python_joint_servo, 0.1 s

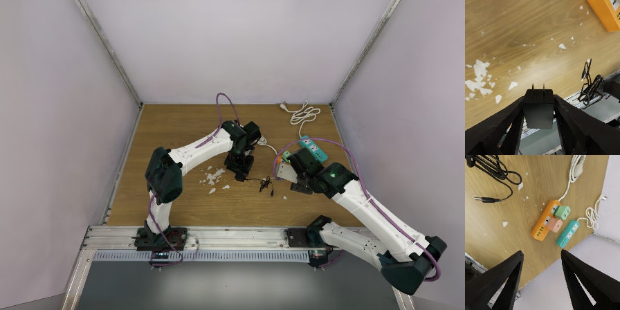R joints 36 55 53 -66 21 -43, 198 -235 174, 49 -9 -87, 84 -23 50, 54. L joints -50 115 102 -74 12 -27, 234 -19 126, -13 -19 -97, -36 -91 22, 37. Camera -114 17 849, 51 0 -86, 1 -100 0
right.servo_j([0.631, 0.959, 0.921, -1.153, 0.372, -0.755])
right.gripper.move(0.054)
left.servo_j([-0.864, 2.015, 1.788, -1.288, 0.217, -0.475])
left.gripper.move(0.037)

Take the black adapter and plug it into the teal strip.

right.servo_j([0.957, 0.979, 0.868, -1.080, 0.666, -0.576])
right.gripper.move(0.055)
left.servo_j([-0.796, 1.902, 1.707, -1.259, 0.297, -0.665])
left.gripper.move(0.021)
